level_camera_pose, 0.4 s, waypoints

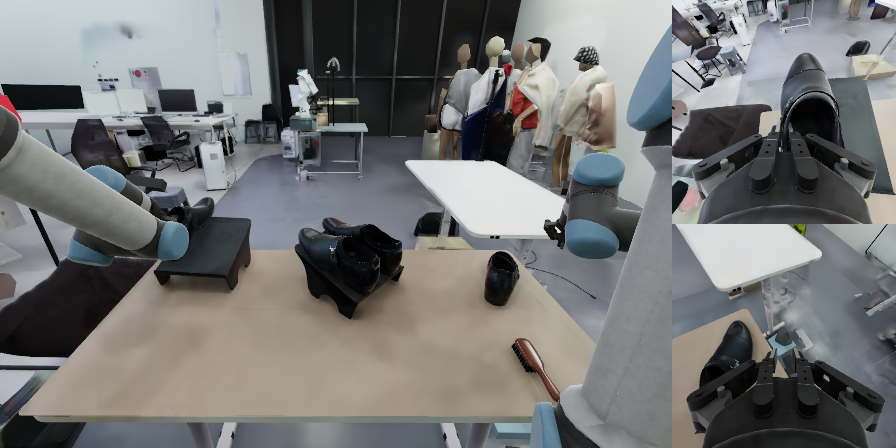R 602 413 712, 37 82 44, 83 -8 -55, 25. L -489 409 815, -5 69 72, 99 12 -4, 8. Camera 583, 0 45 90, 100 0 0
R650603428537582544583492445025 L378602454495569572599512496008

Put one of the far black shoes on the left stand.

L378603454495569572599512496000
